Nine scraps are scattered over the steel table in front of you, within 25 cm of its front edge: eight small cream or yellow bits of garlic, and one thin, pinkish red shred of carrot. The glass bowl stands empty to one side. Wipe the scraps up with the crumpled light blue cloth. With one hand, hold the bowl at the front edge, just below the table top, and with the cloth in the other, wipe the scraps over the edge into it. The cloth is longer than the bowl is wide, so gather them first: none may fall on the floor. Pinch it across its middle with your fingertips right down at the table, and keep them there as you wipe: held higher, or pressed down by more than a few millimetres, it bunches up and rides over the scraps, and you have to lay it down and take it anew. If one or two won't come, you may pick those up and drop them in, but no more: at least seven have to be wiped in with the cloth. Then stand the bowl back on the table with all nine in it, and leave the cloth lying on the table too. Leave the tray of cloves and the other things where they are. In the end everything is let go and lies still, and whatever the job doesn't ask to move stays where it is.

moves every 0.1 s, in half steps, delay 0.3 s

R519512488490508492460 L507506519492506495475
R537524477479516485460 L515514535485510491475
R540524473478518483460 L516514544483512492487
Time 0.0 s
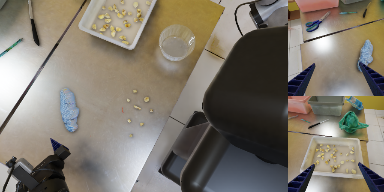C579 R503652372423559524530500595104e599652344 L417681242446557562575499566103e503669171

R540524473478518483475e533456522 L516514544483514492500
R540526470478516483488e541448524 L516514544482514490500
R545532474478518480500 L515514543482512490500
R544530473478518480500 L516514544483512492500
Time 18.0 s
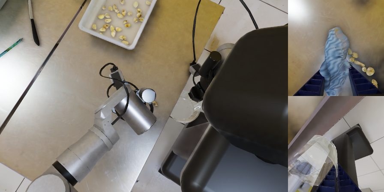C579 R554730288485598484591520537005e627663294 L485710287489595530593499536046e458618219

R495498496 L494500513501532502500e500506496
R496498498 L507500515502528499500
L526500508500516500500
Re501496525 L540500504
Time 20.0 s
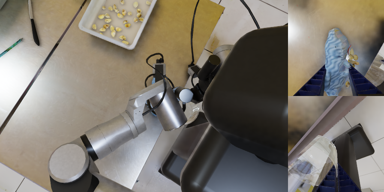C579 R553730287484597484591521537005e626663303 L513710292499594533600501501045e465625233

hold
hold
hold
hold
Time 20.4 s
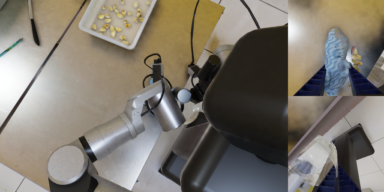C579 R553730287484597484591521537005e626663303 L512710292499594533600501501045e464624232

R496500493500494500496 L507500496499502498500
R489500486500488500496 L514502492
R485502483500484500496 L523500488497506499500
R483502484500482500496 L527500486498510501500
R485502488502486499496e473512529 L525500487500508500500
R489502490500492500496e478506530 L521500489500506500500
R495502496500494500496 L515500491
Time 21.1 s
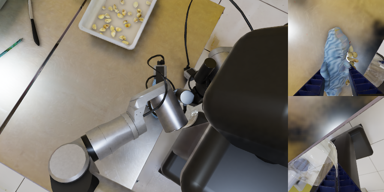C579 R551730284486597482587521545005e622665305 L515710290500595532600500498045e465625233

L514500492500504500500
L513500494
Re495496519 L513500494500504500500
Re494496525 L510500496
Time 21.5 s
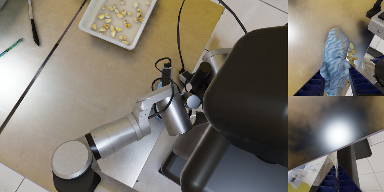C579 R549730282486597482584521550005e619667309 L519710288502595532600500494045e466626234

L508500497500504500500
L510500496500506500500
L511500498
Re497496521 L508500497
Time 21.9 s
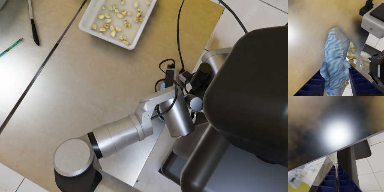C579 R549730282487597482584521550005e618666311 L522711287502595532600500491045e466626235

Re495496519
hold
hold
hold
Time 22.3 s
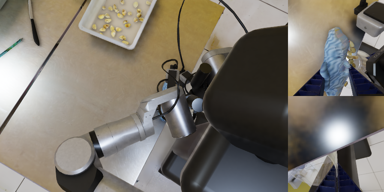C579 R549730282487597482584521550005e618666313 L523711287503595532599500489045e467626236

hold
hold
hold
hold
